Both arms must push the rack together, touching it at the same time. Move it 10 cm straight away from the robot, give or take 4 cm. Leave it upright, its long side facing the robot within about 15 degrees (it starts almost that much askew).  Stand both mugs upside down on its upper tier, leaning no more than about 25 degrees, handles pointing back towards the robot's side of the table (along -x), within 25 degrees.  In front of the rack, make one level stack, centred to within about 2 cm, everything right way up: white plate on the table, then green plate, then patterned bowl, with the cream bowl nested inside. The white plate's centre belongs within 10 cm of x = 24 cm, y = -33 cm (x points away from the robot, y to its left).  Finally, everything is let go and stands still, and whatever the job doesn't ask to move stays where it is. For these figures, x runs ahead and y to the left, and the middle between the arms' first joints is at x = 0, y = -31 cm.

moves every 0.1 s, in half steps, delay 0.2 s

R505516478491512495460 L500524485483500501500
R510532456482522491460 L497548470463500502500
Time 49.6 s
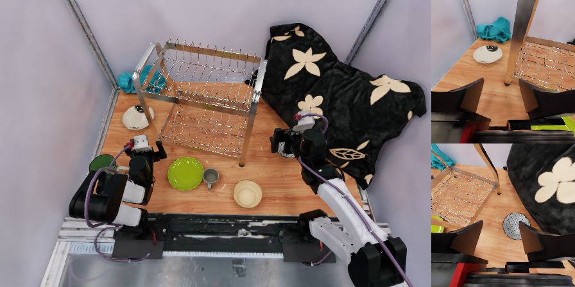C559 R560692375478533592598507520089 L429713379484508598599497516088

R493536424478526486460 L498536463461500501500
R481534403478528481460 L499518465464498499500
R462532399481526482460 L503506468466500498460
R454526405484524481470 L503502468466498498460
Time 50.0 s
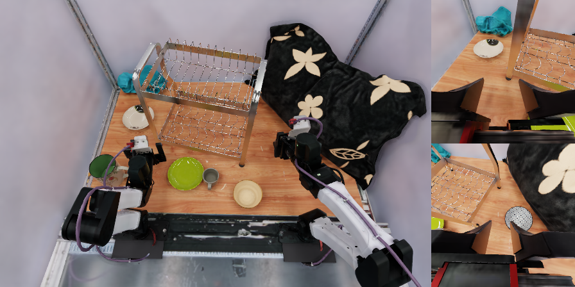C559 R555696366482541589598504518030 L428714375484518597599499516088

R425520424492518477492 L505496463466498498463
R395514445499512474500 L506488460468498497490
R370528490509504467500 L518474472473502495494
R358542526516500464500 L530460484478508495500
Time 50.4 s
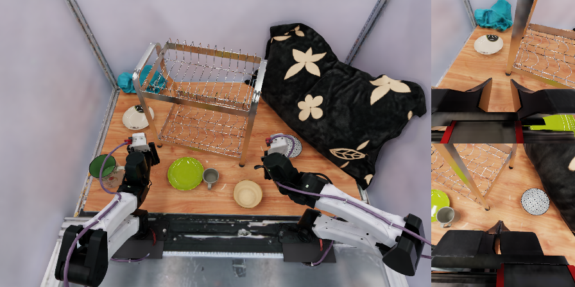C559 R539703350484552584597493523000 L430710371486528595599499515040

R374546561522500466500 L566482509482520495460
R380538580526498470500 L593510530485530496460
R405518571525496482500 L611552530480536500474
R429510557520498486500 L616568526478536501500
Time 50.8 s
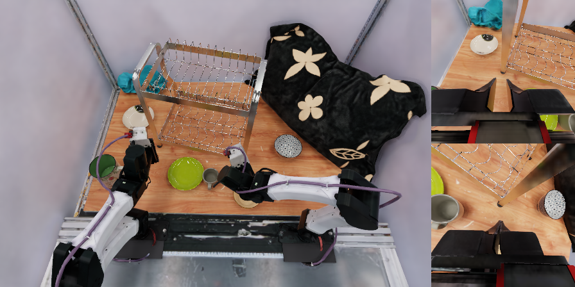C559 R521720352496557582590466528000 L437706371494536593600499507000

R460488538517502494500 L595542520488528499500
R474470530516504501500 L575518520496522495500
R484462523515504504500 L547482525507510492500
R488462521515506504500 L532468527511506490500
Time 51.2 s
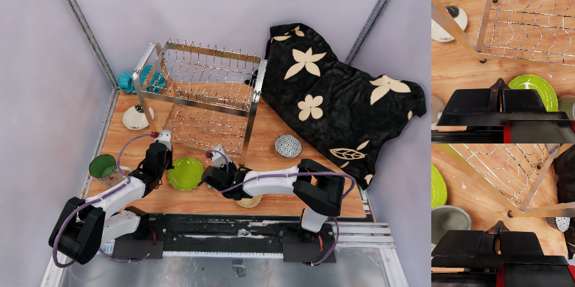C559 R514726357497555584586459530000 L451723370507555583599505489000

R489464518512506503500 L523462525513502490500
R489464518512506503500 L519464522514502491500
R492470517511504504500 L516466521512500492500
R500484509506502499500 L516466521512502492500
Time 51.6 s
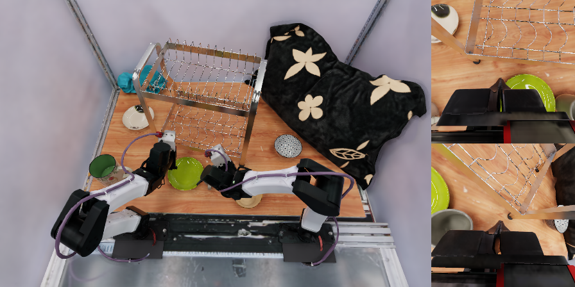C559 R512723358497552585587459528000 L452724370508555583599504487000

R503496503 L515470517510500493500
L510480513506500495500
L504490505
hold
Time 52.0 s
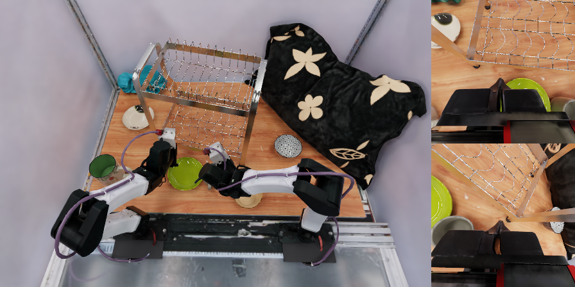C559 R512721360498549587587458526000 L454720373510551586599502487000

hold
hold
R496500511 L506498523500502500500
R493498523501496502500 L511494548504502498500
R496498535 L513496556
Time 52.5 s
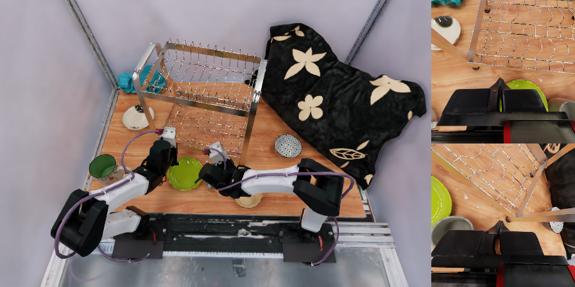C559 R512721360498549587587458526000 L455719374511550586599501487000

R498500538 L508500551501500502500
R497504537496494502500 L501498539
R495510533496492502500 L499496536
R497512541494490501500 L499496536
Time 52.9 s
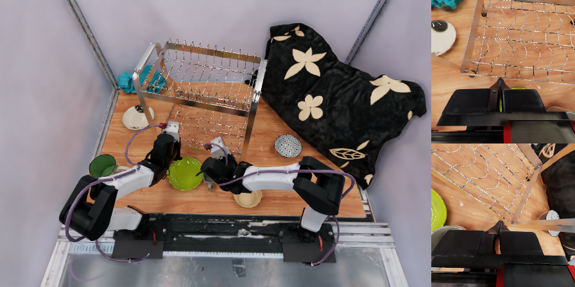C559 R514719366499547588587458524000 L458720380512551585599500486000

R499512551496492502500 L499494540
R503512558496492502500 L500494544
R504512560496492502500 L499496545
R501510559496492502500 L499496545
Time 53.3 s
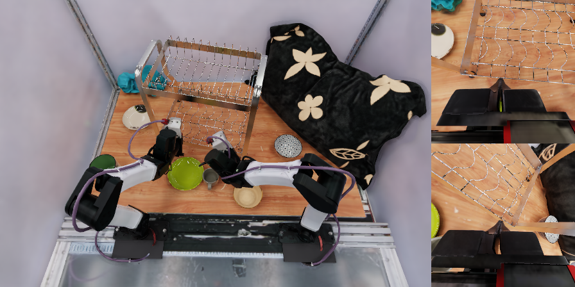C559 R515719373498547588587457525000 L459720385512551585599500486000

R497508561496492502500 L498498543
R494506562497492503500 L498496543
R493504565498492505500 L499496545
R493502561500492504500 L497496541
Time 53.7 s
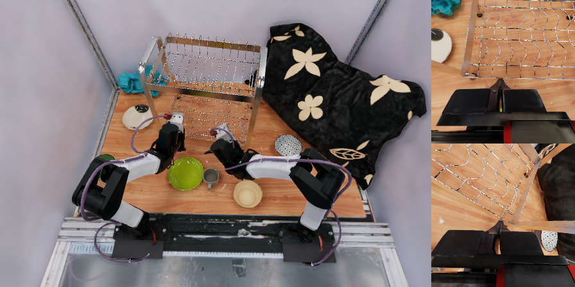C559 R519720381500549587586456525000 L461720391512551585599500486000

R491500557501494506500 L496498539
R490500544501494506500 L493500532
R488500536499496507500 L490500527
R485500525499494507500 L489500518
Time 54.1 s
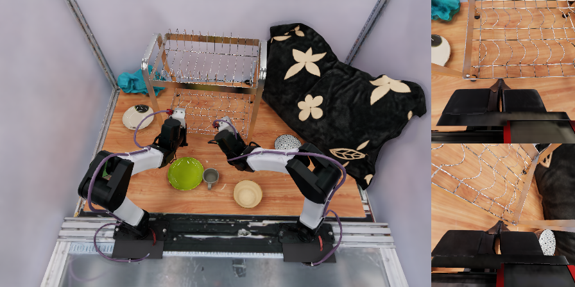C559 R521721389501549587586456524000 L462719396512551585599500486000

R482500517499494507500 L488500512
R481500511499494507500 L487500510
R481500511501494506500 L486500509
R481500511499494507500 L486500509
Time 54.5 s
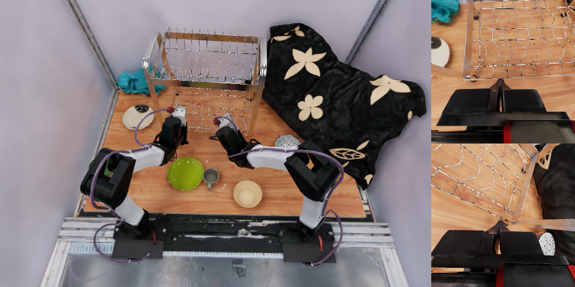C559 R522721391501549587586456524000 L462719397512551585599500486000

R480500509499494507500 L488500508
R484500508501496506500 L493500508
R487500506501496506500 L497498503
R493500503
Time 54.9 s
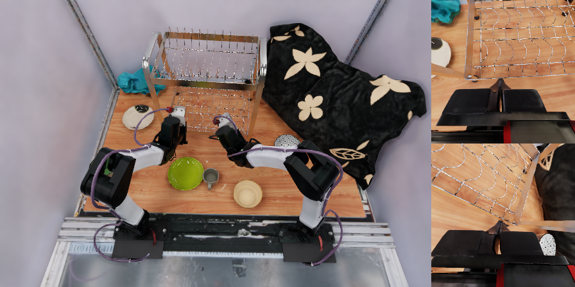C559 R520721392499550587587457525000 L461720398512551585599501486000

R496500502
hold
hold
hold
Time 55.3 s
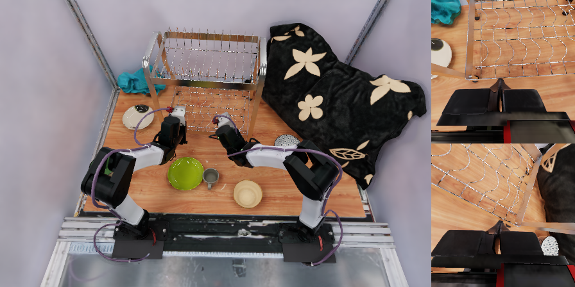C559 R519721392497550587587459527000 L461720398512550586599501486000

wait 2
R510502469495504498500 L492504468492496502500
R520504438490508498500 L488510437484494503500
R521488393474514510540 L468508389470488503500
R526472356459518521540 L452512344456484500500
R521440345444526546540 L431518327439478497540
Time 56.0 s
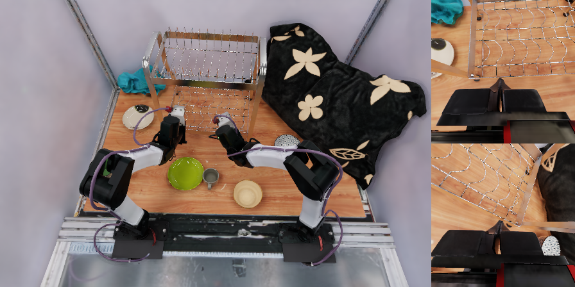C559 R519720389497551586589462526006 L460717395510551586599501488000

R517422351430534563528 L416526327427474494540
R512404364422544574524 L399534335414470491540
R509396368414550577514 L392526338410466487510
R516402367407554571500 L391506341408464481506
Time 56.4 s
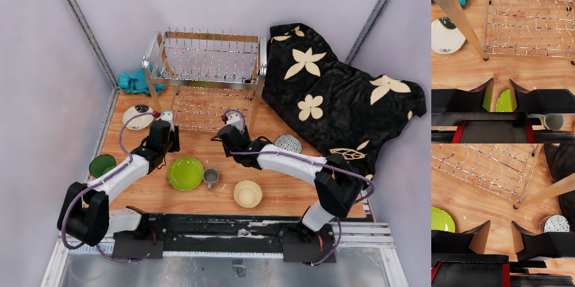C559 R516704373486564575598497520065 L449711377503565576600496500041

R518406364403558567500 L395492339403464476500
R517406364398560560500 L385480352399458472500
R515402365396562557500 L382474363393452468500
R514404377403558552500 L383474389395452467500
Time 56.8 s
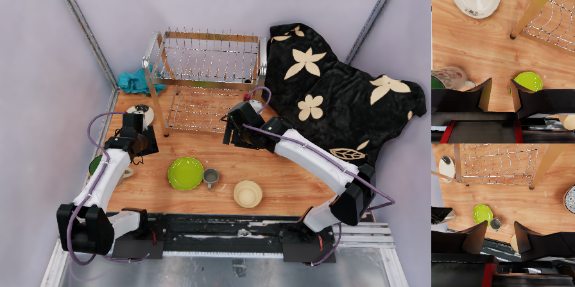C559 R513682362472578556591540490066 L427703365492585551595491529047

R510416388406554544500 L391470407401452467500
R509446414426538530500 L418476441427464470500
R507462439447526518500 L438480467450474477500
R511490453463514506500 L481492465467488480500
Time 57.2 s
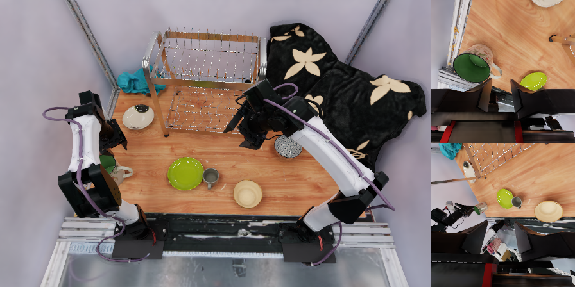C559 R512662353458582538568557454066 L401697362492599514580499560047

R512506459473506499500 L510496460475496483500
R514516463478502495500 L529500453478500486500
R515518466480502494500 L531500457480502485500
R516518468481500493500 L529500462483502488500
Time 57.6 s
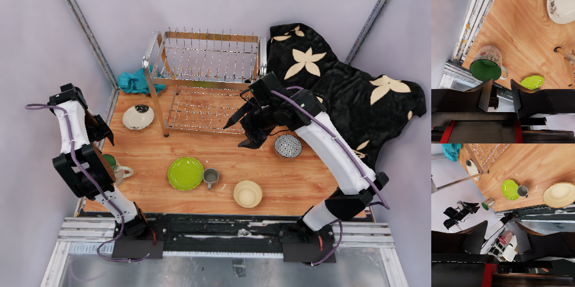C559 R511658351455582534562556445066 L395696362494600507577500564047

R517518470483500492500 L528500465483502488500
R516516473485500491500 L524502467486502489500
R512514479488500492500 L521502473487502491500
R509510485493500494500 L516502482492502493500
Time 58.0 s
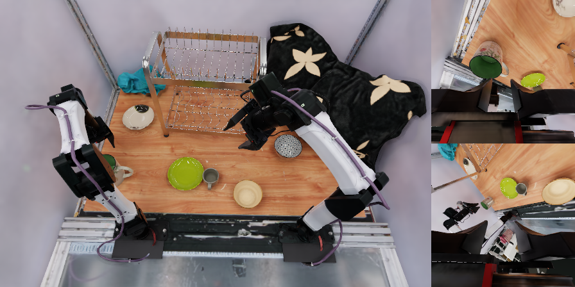C559 R512659349456584531562553443066 L396696360496600503577501564047

R505504491 L512502488496500495500
L506504495
L504504498
L502504499
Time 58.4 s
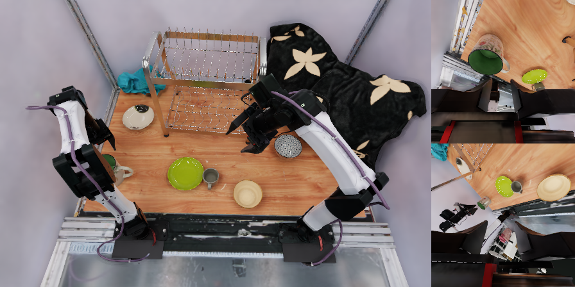C559 R513660348458587527563549440066 L398696358499600500577501564047

hold
hold
hold
hold
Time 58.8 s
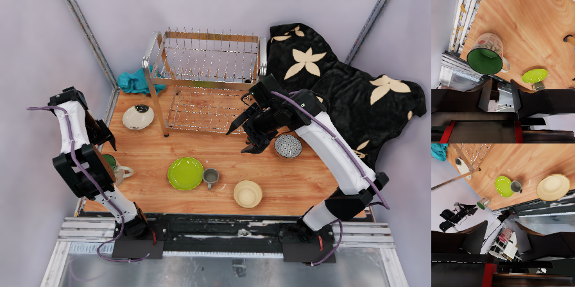C559 R513660347458587527563549440066 L398696357499600499577501564047

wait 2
L494520511505500502500
L492542521509500505500
L491560519509500505500
L492566521510500507500
L491558519510500507500
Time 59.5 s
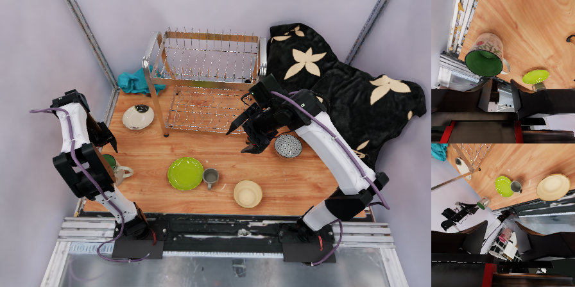C559 R513660347458587527563549440066 L398702357500600498577501564047

L492552517509500505500
L494544511506500504500
L500542504503500501500
L500528504
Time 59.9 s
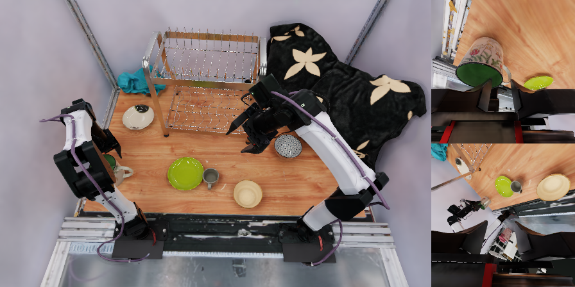C559 R513660348458587528563550440066 L399712357500600498577501564047

L499514507
L496504511
L495500509
L497500508
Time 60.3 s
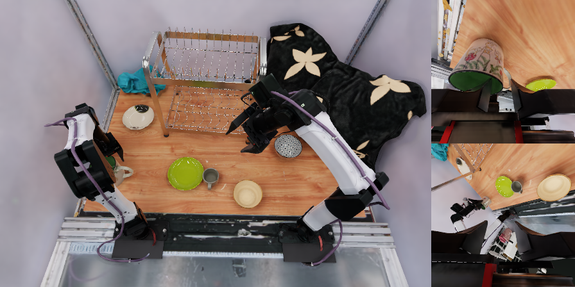C559 R513660348458586528563550440066 L399715356500600498577501564047

L498500505
hold
hold
hold
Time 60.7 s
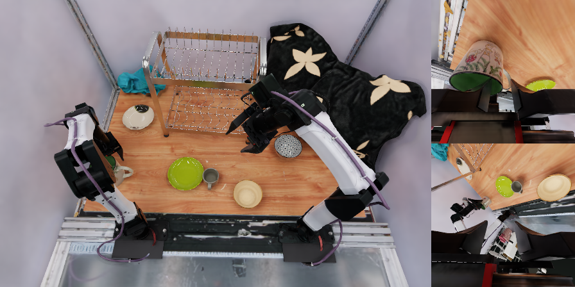C559 R513660348458586528563550440066 L398715357500600499577501564047

hold
L501500502500500500460
L500500500500500500460
L500500500500500500465
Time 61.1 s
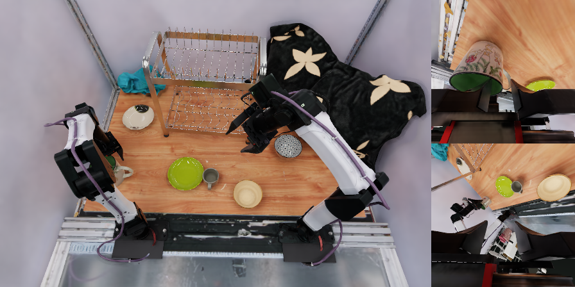C559 R513660348458586528563550440066 L398715357500600499577501564036

L500500500500500500493
L500500500501500502494
L500500500500500500494
L500500500500500500494
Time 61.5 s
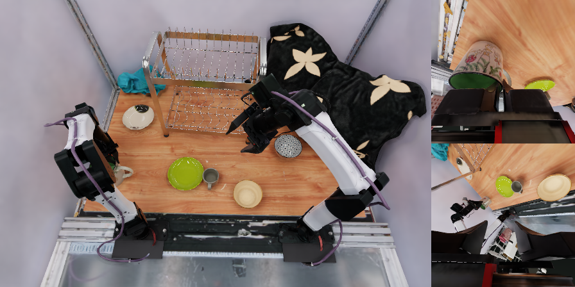C559 R513660348458586528563550441066 L399715357500600499577501564007

L506476493497498499494
L512452488496496495494
L534414502514488498494
L553382515533482500494
L601378519563476502494
L639380519586470500494
L667398509593468488494
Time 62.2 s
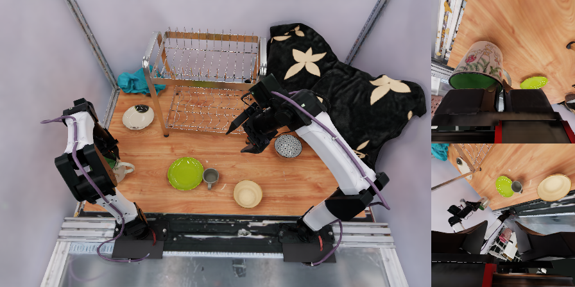C559 R513660348458586528563550441066 L404704360499599511574493567007

L675412507593470472494
L670412520592474451494
L669406532594478437494
L670392534591486416494
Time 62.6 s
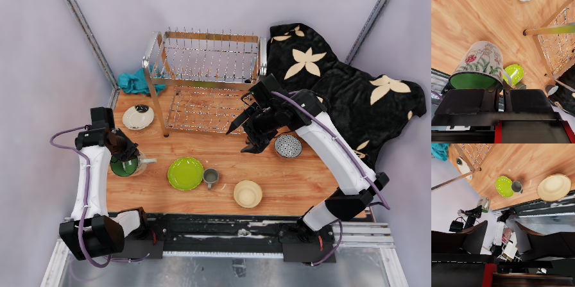C559 R513660348458586528563550441066 L433691354503586552568460562007

L672372533589494402494
L659362530579500391494
L653352526573506387494
L634352522563510389494
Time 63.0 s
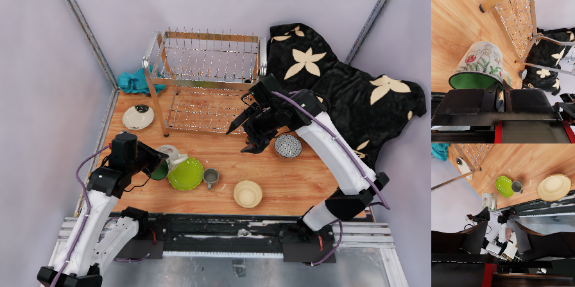C559 R513660348458586528563550441066 L460685350534557575547421539007

L616346517559512393494
L595344515553510400494
L580346511550510404494
L570386509538508425495
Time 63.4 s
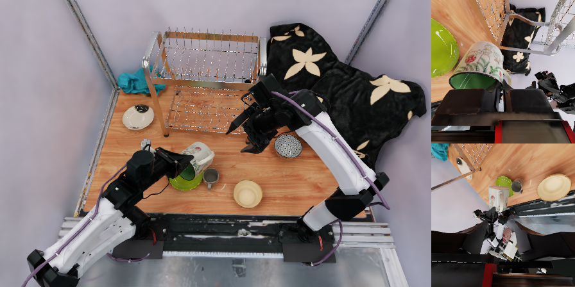C559 R513660348458586528563550441066 L480683348558530575517405525007

L560424505527508444495
L534424506525502458495
L511410510524496462495
L497398512527492463495
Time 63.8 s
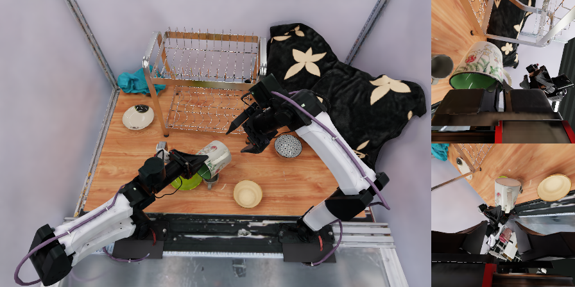C559 R513660348458586528563550441066 L492686348568520571504403524006

L494388511530492464495
L495398509527494468495
L495408509524494471495
L496414506522496472495
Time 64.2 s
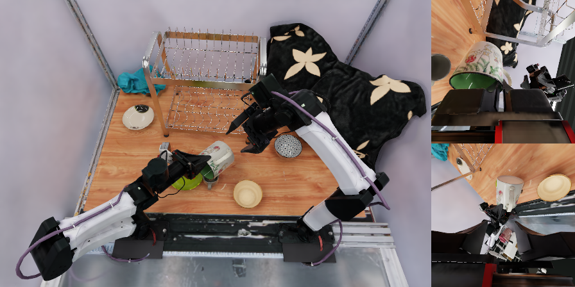C559 R513660348458586528563550441066 L492684349567516572500402522006

L498422505520498476495
L499434503518498481495
L498446501515500484495
L498456501512500488495
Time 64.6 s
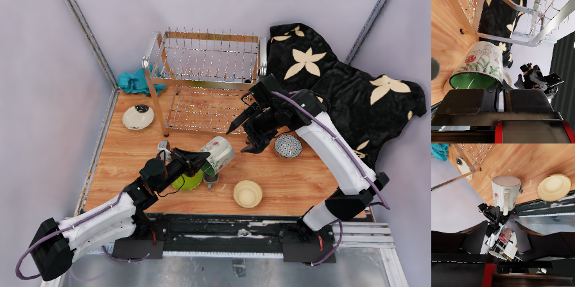C559 R513660348458586528563550441066 L492679349567508574493402517006

L500466500509500491495
L500478500506500495495
L501486502
L501494502
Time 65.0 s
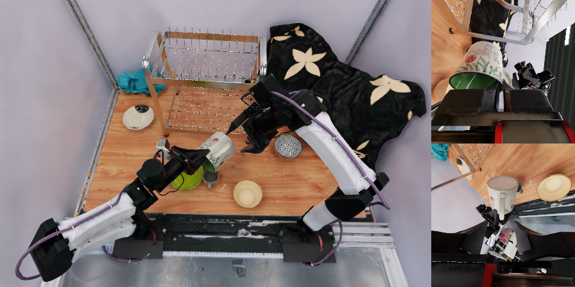C559 R513660348458586528563550441066 L491674349567501574488401512006

hold
hold
L502506499
L502506499
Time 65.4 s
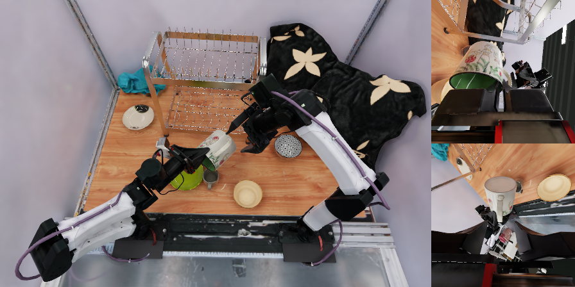C559 R513660348458586528563550441066 L491673350567499574487401511006

L501506502
L501506502
L501506502
L502506499
L500506500
L500506500
R485508511503502503500 L500506500
R469514523510504507500 L500506500
R462530527510504507500 L500506500
R461542529507502506500 L500504500
R465544529504502505500
R467544529504502505500
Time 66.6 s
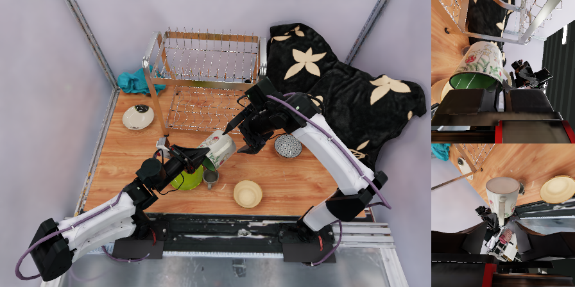C559 R510664349457585530563552441066 L491673350567500574487401512006

R473550522503502501500
R476556515498500496500
R484540512
R488524512
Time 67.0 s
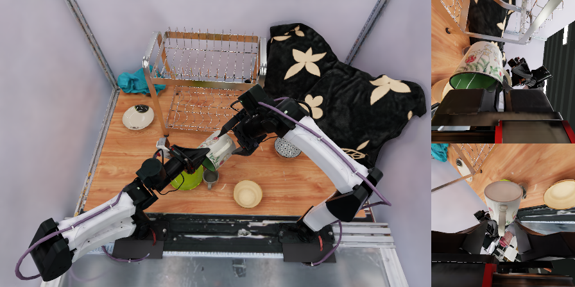C559 R506671351457585530563552442066 L492673350567501574488401512006

R492518510
R493520508
R494520507
R494520507
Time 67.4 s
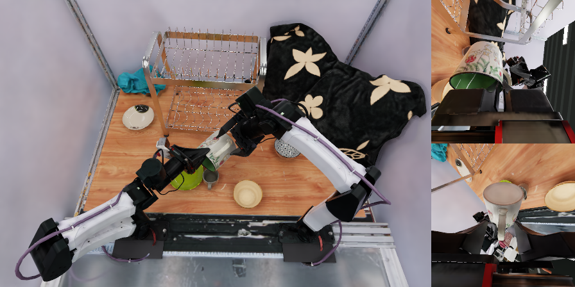C559 R505672352457585531562553442066 L492673350567501574488401512006

R496518506
R497514503
R500504500
hold
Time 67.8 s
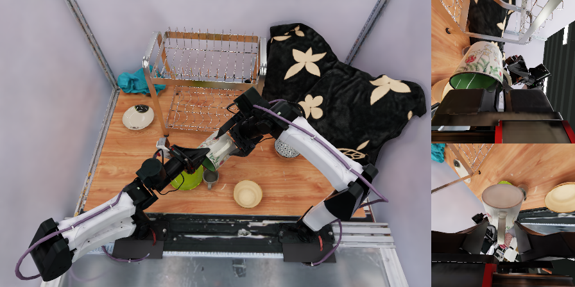C559 R505675353458586529563551441066 L492673350567501574488401512006

hold
hold
R502498499501500502460
R502498499501500502460
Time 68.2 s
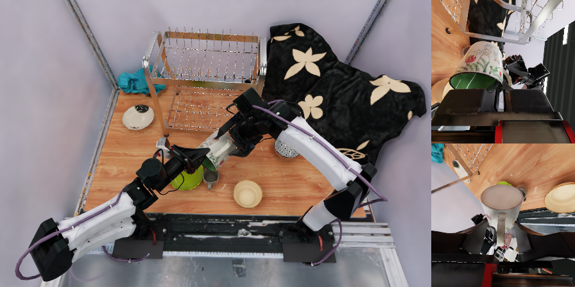C559 R505675353458586529563551441066 L492673350567501574488401512006

R502498499501500502460
R502494499501500502473
R502494499501500502477
R502494499501500502487 L501496497
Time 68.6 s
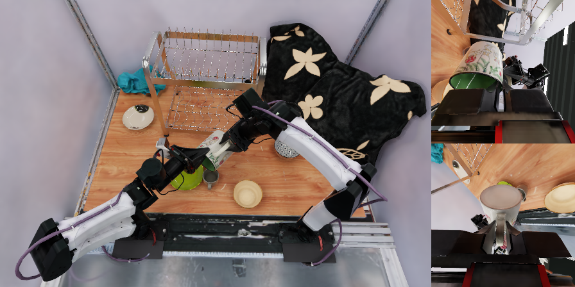C559 R505675353458586529563551441014 L491674350566501575488401512006

R502494499501500502487 L501496497
R502494499501500502487 L501496497
R502494499 L501496497499502498523
R502494499 L501496497499502498523
R502494499 L501498497499502498520
R498494501 L504514498
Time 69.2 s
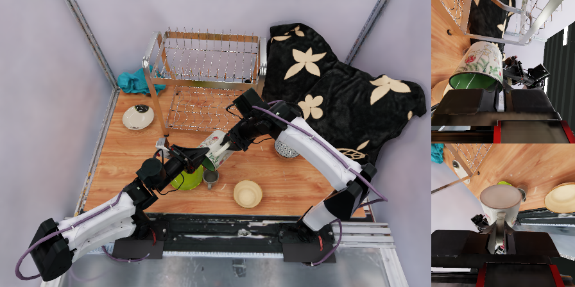C559 R505676353459586529563550441014 L491671350566499575486401510027

R498496501 L504518498495502504500
R499498503 L503520501495502504500
R499498503 L503520501495502504500
L490548483487502515500
